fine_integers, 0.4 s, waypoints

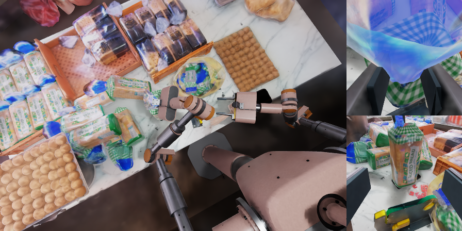R 398 16 327, 53 79 -31, 83 -56 1, 67. L 548 280 323, 37 32 -88, 81 -58 13, 25. Camera 372 288 1048, 12 -7 -99, -46 -89 0
39844,1618,32702,-19159,-10297,-14036,6682,54830,27962,32286,-25926,-13863,-7393,2527

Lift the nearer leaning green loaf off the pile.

39742,1717,32459,-19197,-10329,-13944,6664,54602,27624,32122,-25905,-13908,-7389,2153
